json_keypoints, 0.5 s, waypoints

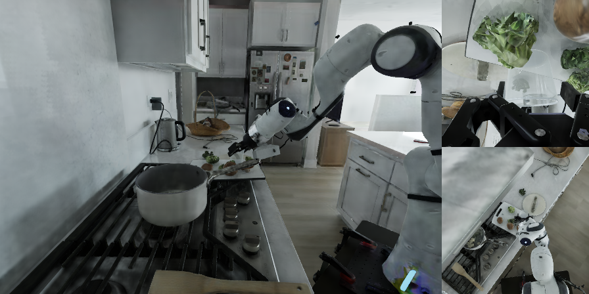R 668 41 102, 73 -10 -68, 14 99 0, 76. Camera 50 744 421, 68 -67 -30, -69 -72 2
{"arm": {"points": [580.7, 53.6, 183.6, 661.4, -6.1, 102.2, 674.7, 89.0, 102.2]}}

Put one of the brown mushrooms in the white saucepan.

{"arm": {"points": [538.8, 74.2, 245.7, 602.0, 15.9, 149.3, 615.4, 110.5, 148.2]}}
